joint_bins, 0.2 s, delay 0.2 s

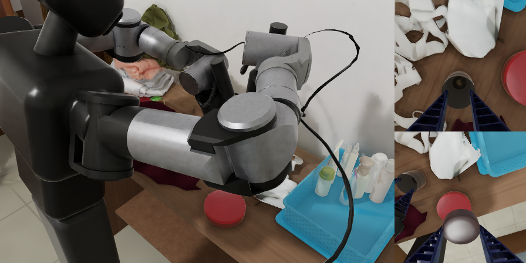R joints -75 -99 52 -114 -109 93 -35, 290 -332 182, 0 1 -100, -27 -96 -1, 53. L joints -102 8 -76 -67 81 66 66, 361 -216 70, 18 -33 -93, -88 -47 0, 35. Camera -229 -708 790, 52 57 -64, 74 -67 0

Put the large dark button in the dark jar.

129 128 127 128 128 128 128 31 130 129 133 124 124 133 127 83
